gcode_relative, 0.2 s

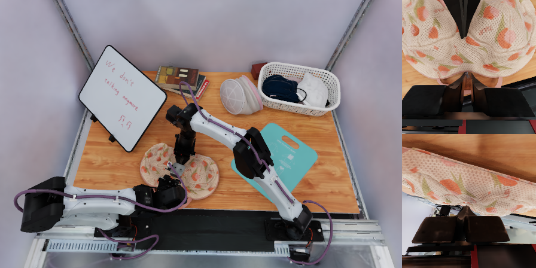R 223 113 57, -28 25 -93, -12 -97 -23, 0. L 132 137 25, 69 -19 -70, -33 -94 -7, 11. Camera -172 12 955, 51 2 -86, 2 -100 -1

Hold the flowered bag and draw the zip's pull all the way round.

T1 G91 G1 X-0.8 Y0.2 Z0.1
T2 G91 G1 X5.3 Y10.0 Z-0.1 A0.1 B0.3 C4.0 S0.0
